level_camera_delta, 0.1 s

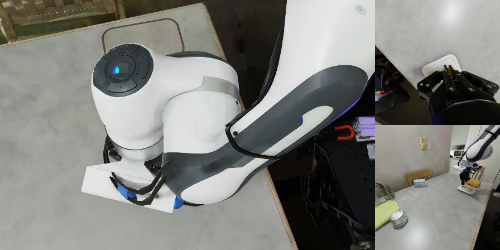R -66 722 262, 1 100 1, -97 1 25, 11. Camera 819, 0 90 44, 100 0 0

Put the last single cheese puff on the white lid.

R491518498498501501499
